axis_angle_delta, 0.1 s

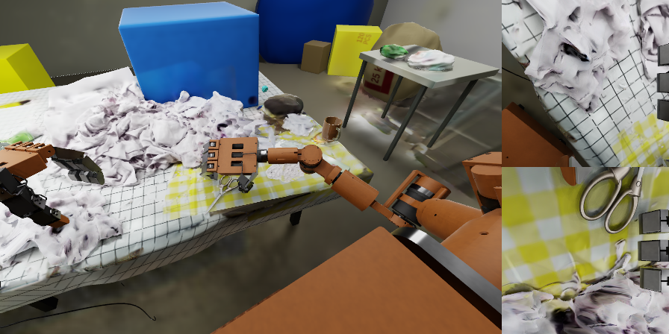R 596 -237 28, 19 -39 -90, -98 -7 -17, 82, tips -131 -42 140, -184 -134 128, -163 -166 126, -137 -191 113. L 574 222 188, -35 1 -94, 94 4 -35, 110, tips -132 42 141, -203 167 114, -177 196 110, -148 221 102. Base. Head -29 43. Camera 74 -27 611, 64 -35 -68, -49 -87 -2

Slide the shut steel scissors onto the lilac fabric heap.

right position: 0.1 0.0 -0.1; rotation: 0.41 -0.27 -0.87 0.1; gripper: 8.1; index: 0.0 0.0 -0.1; ring: 0.0 0.0 0.0
left position: 0.0 0.0 0.0; rotation: 0.52 -0.51 0.69 0.1; gripper: 10.9; thumb: 0.0 0.0 0.0; index: -0.1 0.1 0.0; middle: 0.0 0.0 0.0; ring: 0.0 0.0 0.0
base: 0.0 0.0 0.0
head: 0.1 0.0
